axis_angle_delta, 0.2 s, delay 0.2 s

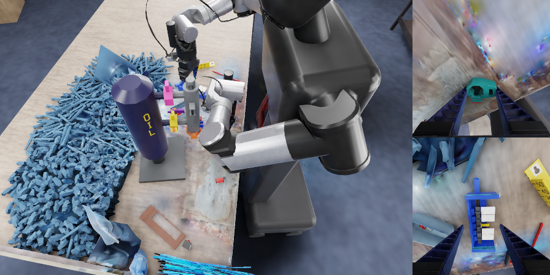R 314 -382 65, 3 0 -100, -50 -86 -1, 76. L 177 -88 15, 1 0 -100, -75 -66 -1, 56. Camera 278 469 887, -3 -53 -85, -100 5 0

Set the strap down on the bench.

right position: -0.3 0.2 -0.4; rotation: 0.03 0.84 0.54 1.7; gripper: 7.7
left position: -0.1 0.0 -0.2; gripper: 1.6
